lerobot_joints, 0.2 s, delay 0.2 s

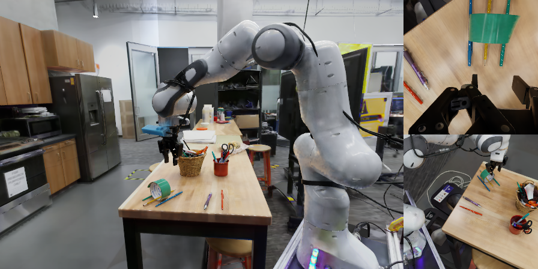R joints 43 11 -39 -114 9 124 90, 587 60 147, 0 0 -100, 100 0 0, 50. Camera -63 636 440, 62 -76 -19, -78 -63 -1
{"j1.pos": 42.8, "j2.pos": 11.3, "j3.pos": -38.9, "j4.pos": -113.8, "j5.pos": 8.7, "j6.pos": 124.3, "j7.pos": 89.6, "grip.pos": 59}

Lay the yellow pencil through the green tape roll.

{"j1.pos": 43.2, "j2.pos": 11.6, "j3.pos": -39.3, "j4.pos": -114.0, "j5.pos": 8.8, "j6.pos": 124.6, "j7.pos": 89.6, "grip.pos": 59}
